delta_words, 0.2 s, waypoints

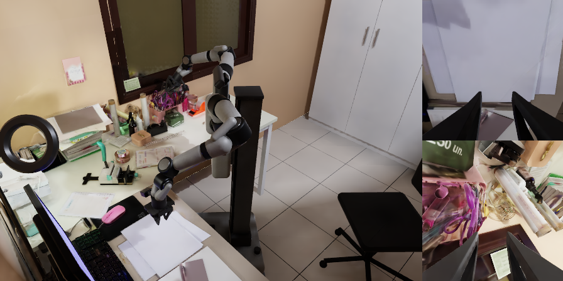R -273 863 1831, -59 80 -9, -41 -39 -82, 33. L -199 971 855, 0 100 0, 75 0 67, 35. Base. Camera 1111, 0 56 83, 100 0 0

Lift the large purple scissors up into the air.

R right 2 away 13 tipaway 0 close 1 L right 0 open 1 B500500500
